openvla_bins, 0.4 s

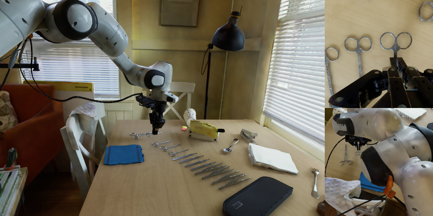R -37 121 1017, -14 96 24, -48 -28 83, 4. Camera 432, 3 -96 -27

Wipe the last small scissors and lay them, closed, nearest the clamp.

128 134 130 128 128 128 0
